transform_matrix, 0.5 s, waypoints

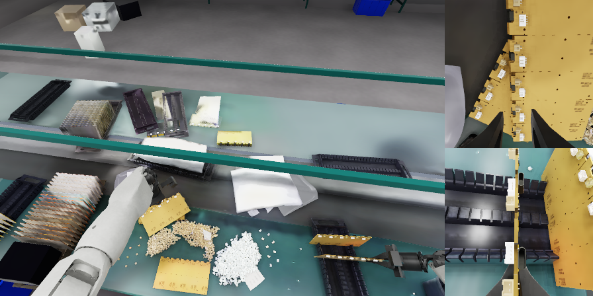R 374 -478 81, 18 76 -63, 98 -8 19, 2. L 619 353 79, 9 3 -100, -83 -56 -9, 26. Base. Camera 158 60 965, 66 0 -76, 0 -100 0
right matrix: -0.090 0.979 0.184 0.374 0.648 -0.083 0.757 -0.478 0.756 0.188 -0.627 0.081; gripper: 0.002
left matrix: 0.556 -0.826 0.089 0.619 -0.831 -0.556 0.027 0.353 0.027 -0.089 -0.996 0.079; gripper: 0.026
base: 0.000 0.000 0.000

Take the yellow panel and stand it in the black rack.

right matrix: -0.090 0.977 0.191 0.370 0.648 -0.088 0.757 -0.478 0.757 0.192 -0.625 0.080; gripper: 0.000
left matrix: 0.556 -0.826 0.090 0.619 -0.831 -0.556 0.028 0.353 0.027 -0.090 -0.996 0.080; gripper: 0.027
